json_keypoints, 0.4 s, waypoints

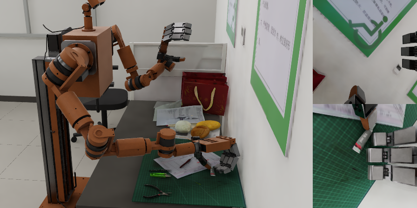R 628 -265 6, -7 -15 -99, -94 34 2, 13, tips -135 -59 124, -121 -82 118, -88 -100 114, -67 -125 101. L 460 401 409, 93 2 -38, 38 -2 92, 121, tips -131 38 143, -217 178 106, -191 209 105, -162 233 93. Camera 517 -1776 866, -10 93 -34, 99 10 0
{"right": {"points": [636.9, -247.1, 124.3, 643.8, -270.4, 5.7, 612.6, -259.0, 6.3], "thumb": [-135.3, -59.4, 124.1], "index": [-120.7, -82.5, 118.4], "middle": [-88.0, -100.1, 113.9], "ring": [-66.7, -124.8, 101.4]}, "left": {"points": [349.4, 398.3, 454.9, 487.1, 398.9, 474.7, 433.6, 402.3, 344.3], "thumb": [-131.0, 38.3, 143.1], "index": [-217.0, 178.4, 106.4], "middle": [-191.2, 208.6, 104.8], "ring": [-162.0, 233.4, 92.8]}}

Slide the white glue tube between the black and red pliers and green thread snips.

{"right": {"points": [637.0, -249.1, 123.7, 643.8, -271.8, 4.9, 612.7, -260.4, 5.5], "thumb": [-135.9, -59.9, 123.4], "index": [-121.6, -83.1, 118.0], "middle": [-88.8, -101.2, 115.6], "ring": [-68.7, -127.1, 103.2]}, "left": {"points": [349.9, 400.9, 455.5, 487.6, 401.5, 475.2, 434.1, 405.3, 344.8], "thumb": [-131.5, 37.7, 143.3], "index": [-216.1, 177.8, 107.2], "middle": [-190.6, 208.1, 105.5], "ring": [-161.6, 233.1, 93.2]}}
